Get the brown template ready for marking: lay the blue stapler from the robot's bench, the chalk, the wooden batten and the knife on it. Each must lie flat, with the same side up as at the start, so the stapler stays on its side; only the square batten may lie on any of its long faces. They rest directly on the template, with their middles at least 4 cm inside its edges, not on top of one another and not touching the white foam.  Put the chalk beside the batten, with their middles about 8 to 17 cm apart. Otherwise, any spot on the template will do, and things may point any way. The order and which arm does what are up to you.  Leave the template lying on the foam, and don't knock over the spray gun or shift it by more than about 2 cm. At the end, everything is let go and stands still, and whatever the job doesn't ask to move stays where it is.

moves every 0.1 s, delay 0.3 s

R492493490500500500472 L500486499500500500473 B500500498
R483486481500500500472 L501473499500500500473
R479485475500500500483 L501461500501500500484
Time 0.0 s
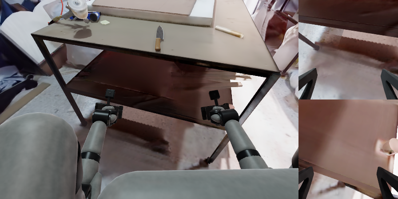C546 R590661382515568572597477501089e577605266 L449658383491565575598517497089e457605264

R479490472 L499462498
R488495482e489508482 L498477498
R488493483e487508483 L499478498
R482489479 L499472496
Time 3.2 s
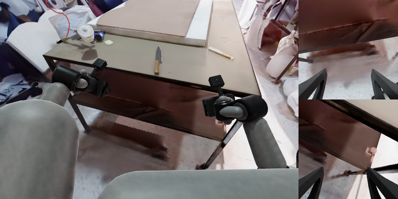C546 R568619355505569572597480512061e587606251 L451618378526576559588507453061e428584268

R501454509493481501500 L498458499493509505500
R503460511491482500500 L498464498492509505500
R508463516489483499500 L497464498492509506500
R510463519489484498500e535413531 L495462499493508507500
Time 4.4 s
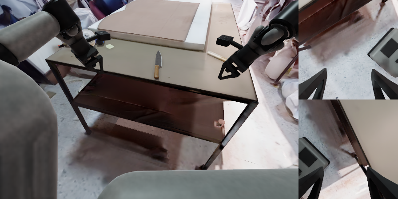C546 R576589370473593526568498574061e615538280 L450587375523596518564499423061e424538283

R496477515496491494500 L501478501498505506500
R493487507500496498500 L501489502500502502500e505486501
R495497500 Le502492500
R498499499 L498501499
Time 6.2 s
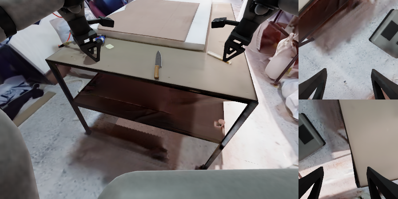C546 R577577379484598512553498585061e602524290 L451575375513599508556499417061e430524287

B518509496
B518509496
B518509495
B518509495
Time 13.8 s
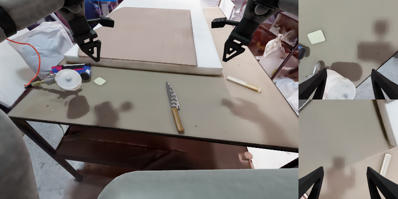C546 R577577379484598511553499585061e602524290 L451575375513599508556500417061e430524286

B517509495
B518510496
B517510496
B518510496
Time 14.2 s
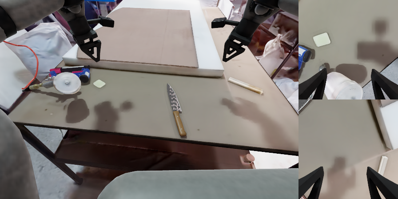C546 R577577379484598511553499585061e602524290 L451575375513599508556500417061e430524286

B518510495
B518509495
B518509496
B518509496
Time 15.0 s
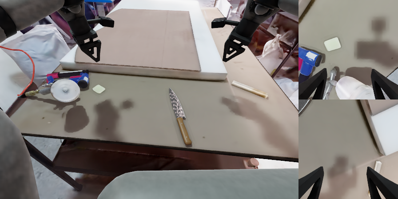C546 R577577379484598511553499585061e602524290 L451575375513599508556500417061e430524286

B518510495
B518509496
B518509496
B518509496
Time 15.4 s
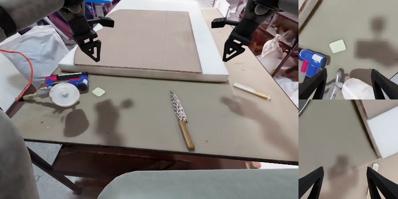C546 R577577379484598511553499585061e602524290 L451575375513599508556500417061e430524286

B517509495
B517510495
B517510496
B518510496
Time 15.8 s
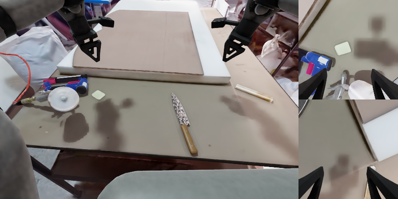C546 R577577379484598511553499585061e602524290 L451575375513599508556500417061e430524286

B518510496
B518509495
B518509495
B517509496
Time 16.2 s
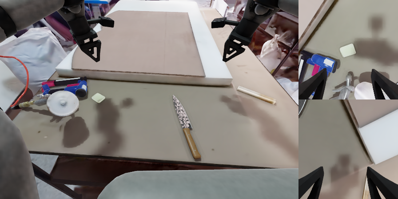C546 R577577379484598511553499585061e602524290 L451575375513599508556500417061e430524286

B517509495
B517510495
B518510496
B518510496
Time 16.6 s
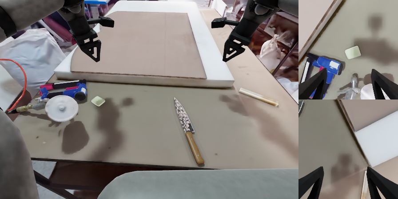C546 R577577379484598511553499585061e602524290 L451575375513599508556500417061e430524286

B518510496
B518509496
B517509495
B517509495
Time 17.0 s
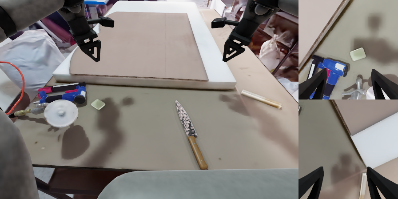C546 R577577379484598511553499585061e602524290 L451575375513599508556500417061e430524286

B517510495
B518510495
B518510496
B518510496
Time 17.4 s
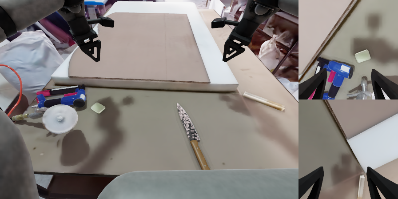C546 R577577379484598511553499585061e602524290 L451575375513599508556500417061e430524286

B518509496
B518509496
B517509495
B517510495
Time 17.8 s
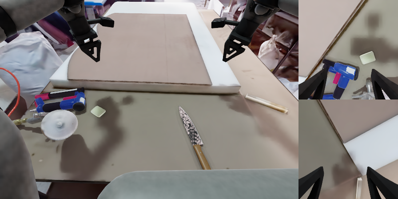C546 R577577379484598511553499585061e602524290 L451575375513599508556500417061e430524286

B517510495
B518510496
B518510496
B518509496
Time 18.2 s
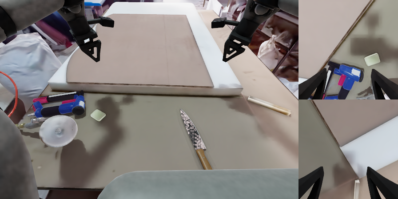C546 R577577379484598511553499585061e602524290 L451575375513599508556500417061e430524286

B518509495
B517509495
B517510495
B517510495
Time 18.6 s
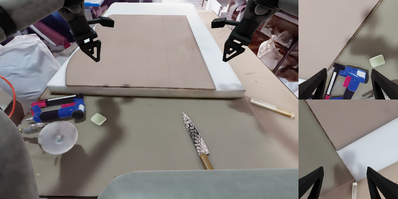C546 R577577379484598511553499585061e602524290 L451575375513599508556500417061e430524286

B518510496
B518510496
B513507497
B509505498
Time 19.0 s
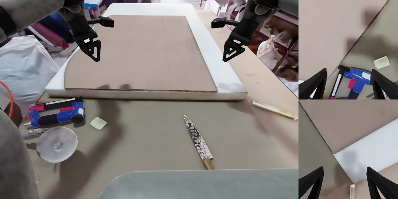C546 R577577379484598511553499585061e602524290 L451575375513599508556500417061e430524286

B504503499
hold
hold
hold
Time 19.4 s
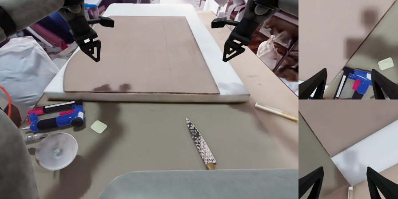C546 R577577379484598511553499585061e602524290 L451575375513599508556500417061e430524286

R512505494499500499481 L492505492499502501516
R523512488498500498481 L485511484499503502516
R532516484497500497489 L479515479498503503510
R534519483497501497500 L478519478497503503500
R531517484498500497500 L480518479498504503500
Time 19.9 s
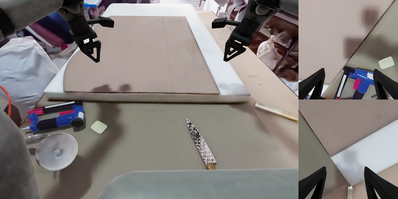C546 R579578378485598511552498585047e603524289 L450575373513599508554500416071e428524285

R531516485499500497500 L481516480498504503500e490491481
R532516485498500497500 L480517479498504503500e491491481
R533516484498500496500 L479514480499503502500
R532516484498500496500 L479509482500503503500
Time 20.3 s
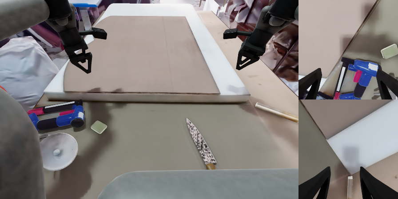C546 R591584372488599507552500585041e608524283 L442581365509599505549500413076e423523278

R532516485499500496500 L480515479498503503500
R532516485499500497500 L481518478498504502500
R532517484498500497500 L481517478498504502500
R533517484498500496500 L479516478498503503500
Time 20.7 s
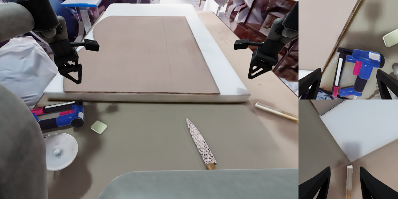C546 R603590366492600504552500586041e612524278 L435587358505600503545501411076e420521271

R533517485498500496500 L481516479499504503500
R535516484499500496500 L481516479499504503500
R536516484499500496500 L480516478498503503500
R533515485498501496500 L482515480498503503500
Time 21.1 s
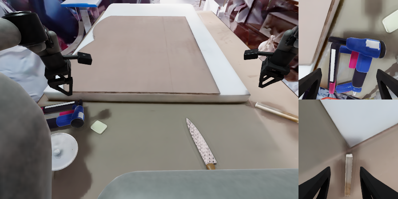C546 R613597360496600501551501586041e615525274 L428593350502600501539500408076e417520264

R529513487499501496500 L485512484499503502500
R523510490499500497500 L488509487500503502500
R515506494 L493506491
R513505495 L494505492
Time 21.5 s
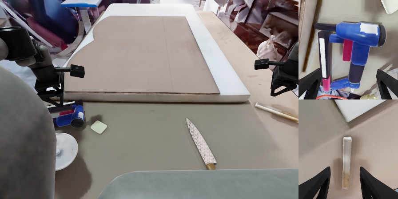C546 R625603355500600499551501586041e617525270 L421599342499600499535500406076e416518259

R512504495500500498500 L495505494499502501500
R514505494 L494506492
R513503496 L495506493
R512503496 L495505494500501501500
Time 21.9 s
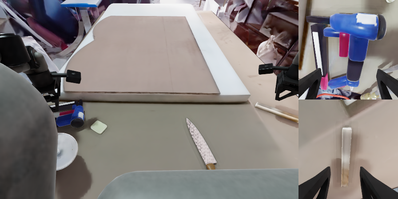C546 R629605352501600498550501587041e618526269 L418601339497600500533501406076e416517256

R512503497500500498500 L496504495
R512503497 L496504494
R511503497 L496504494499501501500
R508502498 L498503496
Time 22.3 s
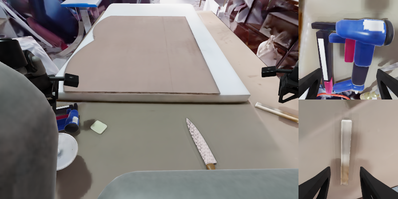C546 R632607351502600498550501586041e618526269 L416603337496600499532501405076e415517255

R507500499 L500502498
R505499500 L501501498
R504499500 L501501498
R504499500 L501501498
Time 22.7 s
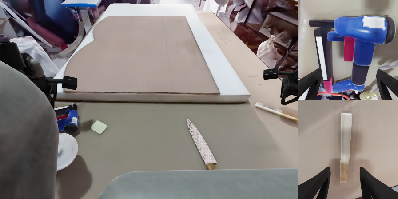C546 R634608350503600497550501587041e618526268 L415603336495600499532501405076e415517254

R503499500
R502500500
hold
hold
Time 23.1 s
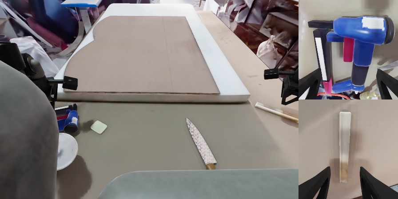C546 R635608350503600497550501586041e618526268 L415604336495600499531501405076e415517254

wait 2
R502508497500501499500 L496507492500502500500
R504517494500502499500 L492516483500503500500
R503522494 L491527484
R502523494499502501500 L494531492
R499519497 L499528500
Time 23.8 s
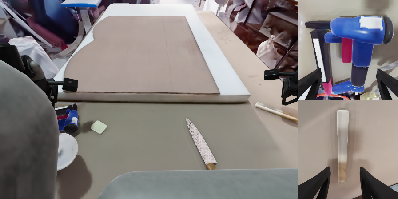C546 R636610350505600498550499586041e618527268 L415606334495600499529501404076e415517254

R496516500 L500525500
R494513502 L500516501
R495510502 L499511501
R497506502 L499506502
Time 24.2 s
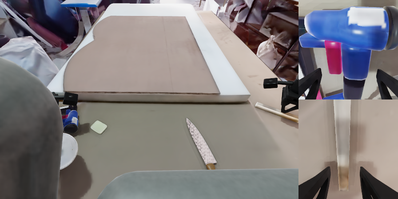C546 R639618347506600497553499585041e619530269 L413617330495600498528500404076e414520254

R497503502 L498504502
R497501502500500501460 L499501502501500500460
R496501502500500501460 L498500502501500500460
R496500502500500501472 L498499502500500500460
